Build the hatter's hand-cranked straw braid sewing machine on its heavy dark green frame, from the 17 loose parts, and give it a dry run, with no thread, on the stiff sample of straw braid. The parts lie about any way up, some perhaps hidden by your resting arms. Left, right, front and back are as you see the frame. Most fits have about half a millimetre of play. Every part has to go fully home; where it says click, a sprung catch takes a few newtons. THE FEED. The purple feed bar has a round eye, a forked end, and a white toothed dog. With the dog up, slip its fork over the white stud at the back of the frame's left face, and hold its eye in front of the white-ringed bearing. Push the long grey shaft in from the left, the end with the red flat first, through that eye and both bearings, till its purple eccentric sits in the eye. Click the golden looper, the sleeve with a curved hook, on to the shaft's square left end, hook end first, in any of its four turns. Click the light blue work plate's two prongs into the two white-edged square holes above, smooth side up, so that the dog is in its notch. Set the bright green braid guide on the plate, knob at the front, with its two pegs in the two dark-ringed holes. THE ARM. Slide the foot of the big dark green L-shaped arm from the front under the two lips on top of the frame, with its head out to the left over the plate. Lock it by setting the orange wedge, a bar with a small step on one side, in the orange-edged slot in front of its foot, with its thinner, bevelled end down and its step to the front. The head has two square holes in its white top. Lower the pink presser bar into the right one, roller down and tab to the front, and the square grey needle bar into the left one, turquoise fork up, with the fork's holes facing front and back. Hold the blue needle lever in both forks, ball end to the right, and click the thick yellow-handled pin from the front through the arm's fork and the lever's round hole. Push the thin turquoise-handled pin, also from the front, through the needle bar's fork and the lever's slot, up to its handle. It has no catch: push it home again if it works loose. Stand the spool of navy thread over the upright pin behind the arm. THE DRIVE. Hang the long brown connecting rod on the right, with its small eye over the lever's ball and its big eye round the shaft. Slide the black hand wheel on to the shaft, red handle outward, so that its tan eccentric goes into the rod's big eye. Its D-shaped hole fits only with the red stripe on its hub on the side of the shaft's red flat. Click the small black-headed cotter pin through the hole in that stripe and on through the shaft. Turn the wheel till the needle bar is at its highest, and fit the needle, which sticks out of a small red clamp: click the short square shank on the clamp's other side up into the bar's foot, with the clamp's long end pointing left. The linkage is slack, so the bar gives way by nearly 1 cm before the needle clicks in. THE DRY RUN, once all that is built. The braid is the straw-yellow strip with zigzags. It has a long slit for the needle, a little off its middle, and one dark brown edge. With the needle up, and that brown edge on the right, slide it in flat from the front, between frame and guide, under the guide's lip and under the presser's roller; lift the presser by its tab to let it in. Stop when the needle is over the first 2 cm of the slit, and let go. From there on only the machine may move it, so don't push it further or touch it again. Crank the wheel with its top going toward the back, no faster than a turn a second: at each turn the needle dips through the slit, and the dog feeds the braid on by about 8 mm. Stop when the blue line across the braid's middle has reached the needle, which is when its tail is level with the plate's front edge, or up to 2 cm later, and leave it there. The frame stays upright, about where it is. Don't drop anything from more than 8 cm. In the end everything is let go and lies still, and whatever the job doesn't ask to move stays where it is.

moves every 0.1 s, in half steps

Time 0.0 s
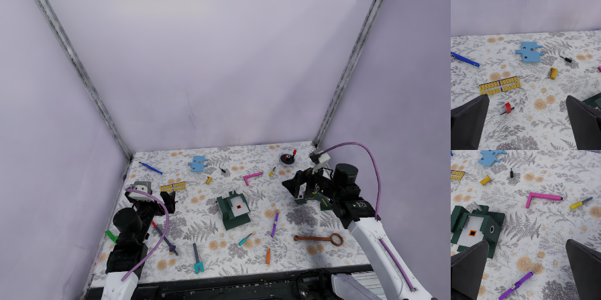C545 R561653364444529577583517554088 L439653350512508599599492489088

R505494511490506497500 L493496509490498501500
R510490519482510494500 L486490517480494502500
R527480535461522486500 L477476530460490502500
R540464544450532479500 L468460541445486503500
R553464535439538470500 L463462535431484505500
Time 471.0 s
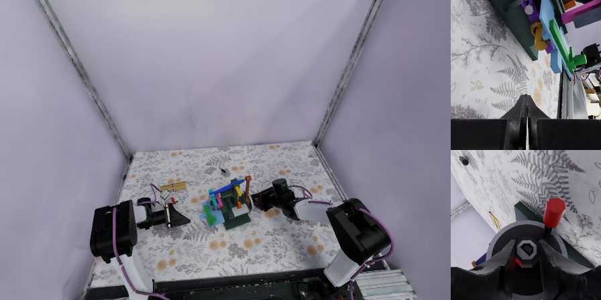C545 R528705372452566558524574437029 L458706346594513530525413458000

R496500498500498500535 L489488489494496475500
R496500496500498500529 L486486495498498482500
R499504494 L482488498501498490500
R505500488 L480492502504498500500
R514494483 L478500498503498508500
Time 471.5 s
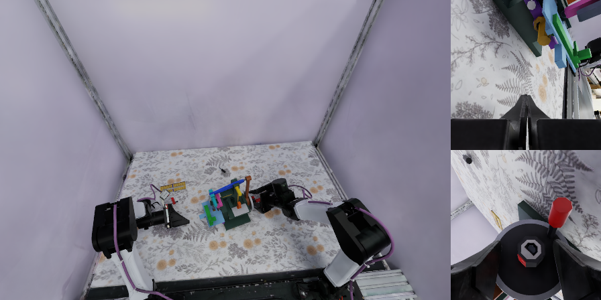C545 R528705372452565559524575438060 L457707346595515528527415454000

R525480470 L480506496504498518500
R536468457 L480502502508498525500
R547432470511496489500 L481494508515498532500
R557408495526492482500 L485492513521496536500
R554392547548482464500 L493490515528492541500
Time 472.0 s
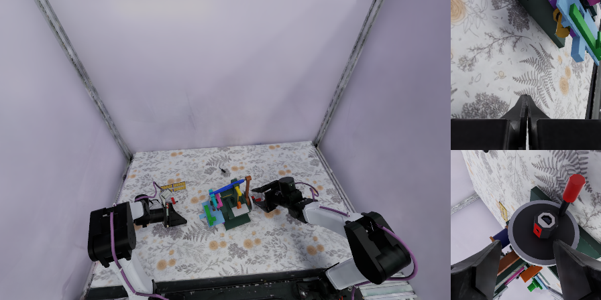C545 R532693370451560563526579445060 L454708347589534530545430445000

R544378591565474450500 L504486520532490545500
R526374627583464434500 L513472527538488540500
R517386640592458420500 L519458536543486532500
R501440639591450408500 L521454530540486520500
R487470635592442400500 L524456522537486512500
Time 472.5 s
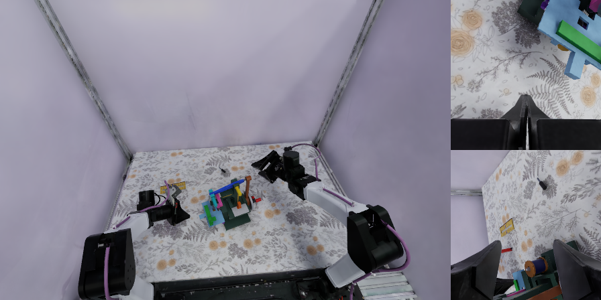C545 R532671393452541577561579497060 L458702351577546545562462432000

R457512618590430398500 L527452517534488503500
R432536602590420400500 L531448511532490499500
R404572575585412408500 L534444505533492493500
R385598551578406415500 L536440499533494491500
R377610528569412432500 L537442491531496487500
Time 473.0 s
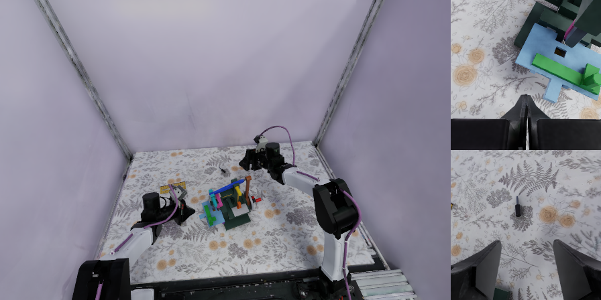C545 R518686411437538567577528557060 L465692352573536558566481427000

R382608519559420447500 L537440489529498487500
R405584523545444468500 L536440483528500485500
R424562535536464481500 L534442481528502483500
R448530535525480492500 L539436468530504479500
R463512535518490498500 L544430458533506475500
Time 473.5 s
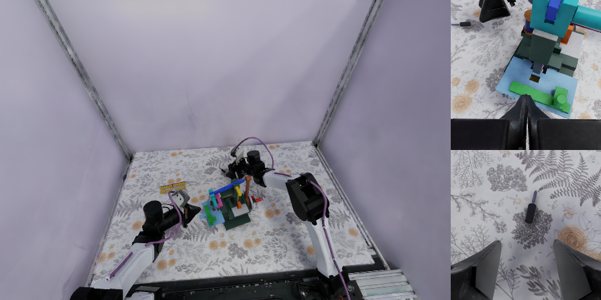C545 R502705414426540554560503580060 L473681347576519563565493424000

R480496522514494501500 L548424444535508473500
R489486515510496501500 L546418440535510471500
R493488509508496501500 L533436451527510474500
R495490508506496501500 L522454464518508478500
R495490506506498501500 L507480485506504484500
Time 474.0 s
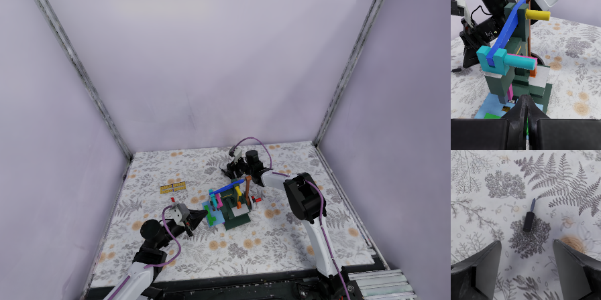C545 R500705416425538554559501581060 L481668337581495559559502419000

R495492506 L503498492499502492500
R496494504 L498502498496502496500
R496496504 L498508498494502497500
L498510498494502497500
L498512498492502497500
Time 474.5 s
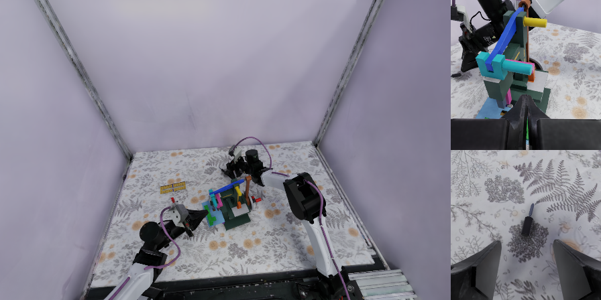C545 R500704417424536555558499581060 L481666337581492559559502419000

L498512498494502497500
L500512498494502499500
L500510500
L500506500
L500504500
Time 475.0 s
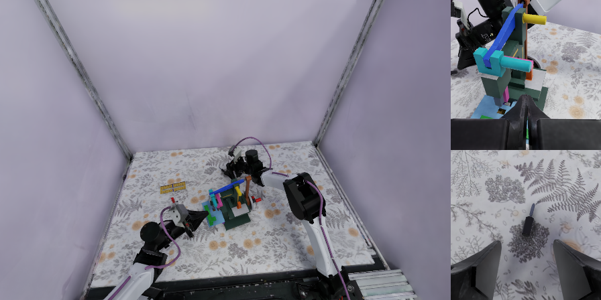C545 R499704417424536554558499581060 L482667336581493558558499419000

hold
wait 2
R491516507
R483528512498500498500
R481530514
R481532512
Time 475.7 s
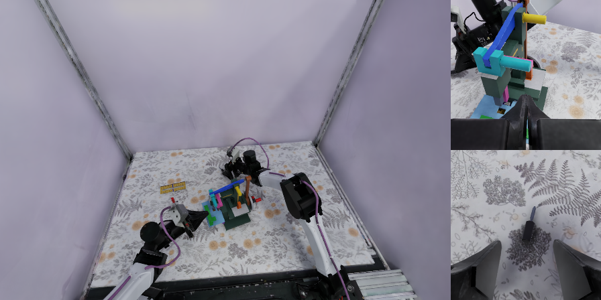C545 R497708419424537553557499582060 L482667336581493558558499419000

R485524511
R489518515
R493516513
R495518512
R497516508
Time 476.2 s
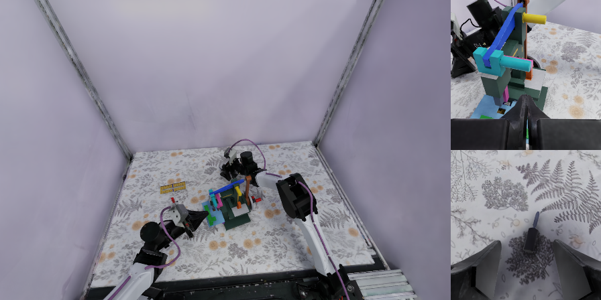C545 R494711420423536553556499583060 L482667336581493558558499419000

R497514510
R495514510
R495514510
R499514506
R504514502494504497500
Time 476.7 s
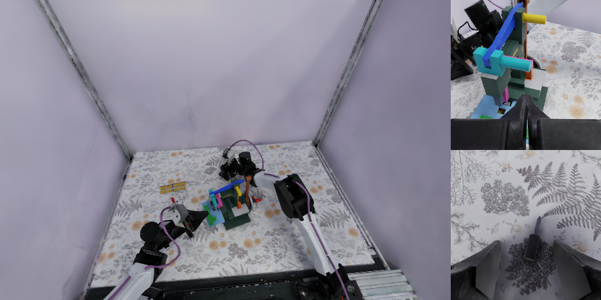C545 R492712421423536552556498583060 L482667336581493558558499419000

R506510503496504498500
R508506503496504498500
R508506503496504498500
R508506503496504498500
R508508503496504498500
R506506503496504498500
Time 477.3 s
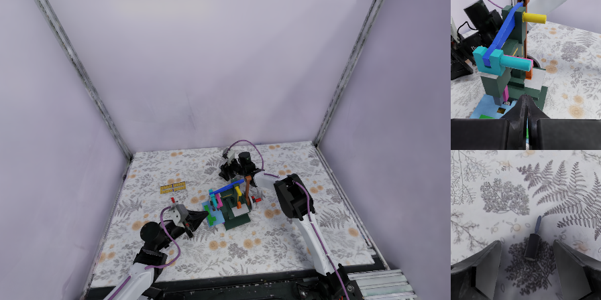C545 R492713421423537552556499583060 L482668336581493558558499419000

R506506503
R504504502
R504502502
hold
R500500500500500500460
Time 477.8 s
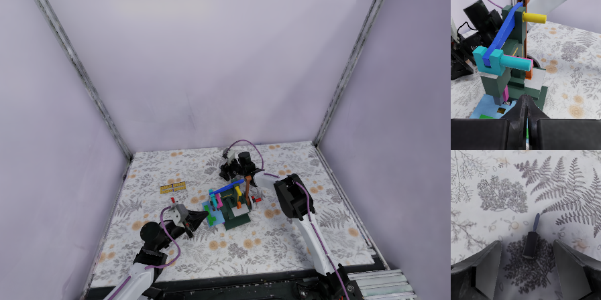C545 R492713421424538553557499582055 L481668336581493558558499419000

R498498500500500500460
R498498500500500500460
R500500500500500500478
R500500500500500500483
R500500500500500500490
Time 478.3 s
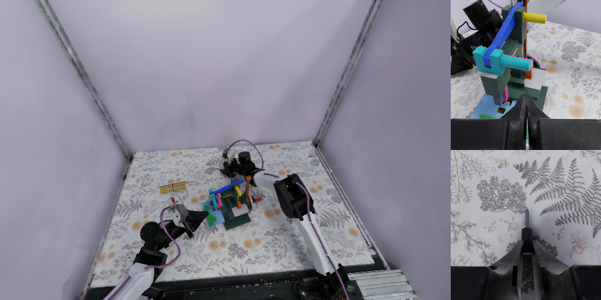C545 R492713422424538553557499582011 L481668336581493558558499419000

R500500500500500500490
R500502500500500500490
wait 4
R500492500
R500482498
R500470498
R500458498
R515444495486506503490
R529432491471514505490
R559426471439532510490
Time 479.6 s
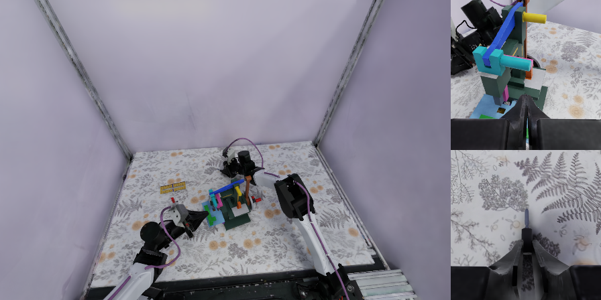C545 R493713420425543551559506581011 L481668336581493558558499419000

R585420454414548514490
R608416438396566516490
R617414429390576518490
R615416413386584517490
R608422396386588515490
